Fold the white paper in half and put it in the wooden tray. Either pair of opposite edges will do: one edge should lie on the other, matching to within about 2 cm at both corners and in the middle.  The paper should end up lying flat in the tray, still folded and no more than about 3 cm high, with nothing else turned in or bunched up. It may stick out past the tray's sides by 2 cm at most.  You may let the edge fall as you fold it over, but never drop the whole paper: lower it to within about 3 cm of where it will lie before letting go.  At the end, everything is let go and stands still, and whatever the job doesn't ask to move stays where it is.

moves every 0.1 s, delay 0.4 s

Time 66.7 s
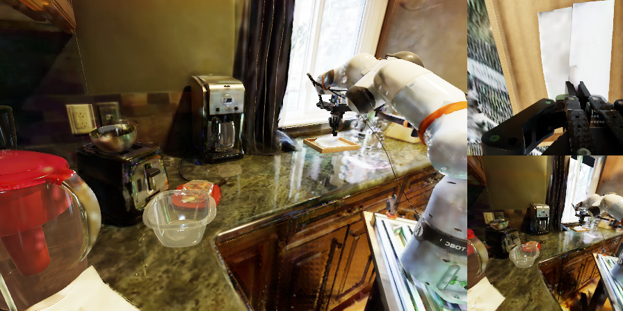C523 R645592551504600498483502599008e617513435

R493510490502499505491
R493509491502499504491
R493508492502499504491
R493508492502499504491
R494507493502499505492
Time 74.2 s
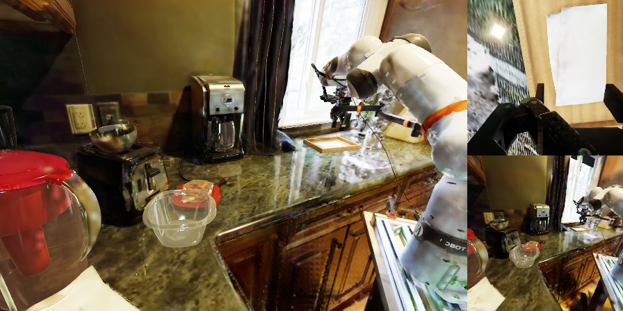C523 R644581545501600500482500598066e614501429

hold
hold
hold
hold
hold
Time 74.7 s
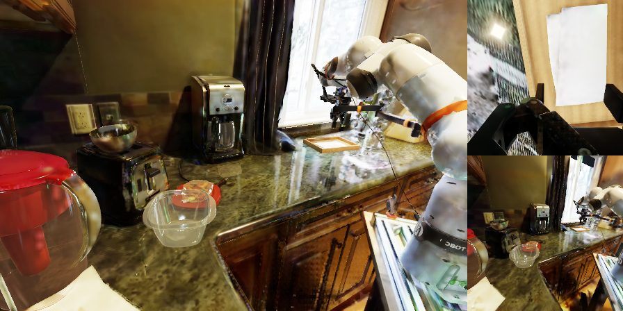C523 R644581545501600500482500598066e614501429

hold
hold
hold
hold
hold
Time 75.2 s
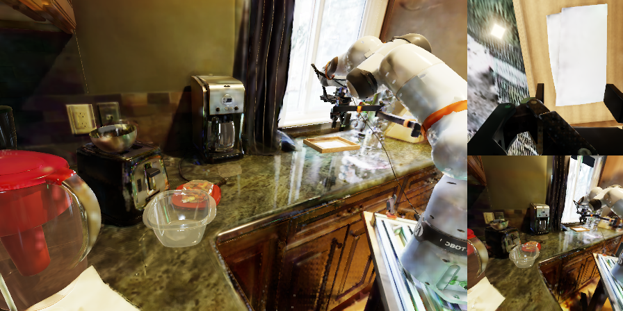C523 R644581545501600500482500598066e614501429

done
